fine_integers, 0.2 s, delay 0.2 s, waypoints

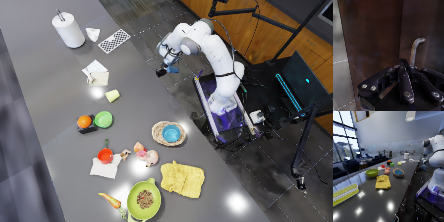R 380 -415 -113, 61 20 -76, 72 24 65, 0. Camera 537 491 1119, -11 -42 -90, -97 26 0
37979,-41520,-11281,15312,21286,7767,0

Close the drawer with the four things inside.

38915,-41247,-11380,15353,21275,7734,0
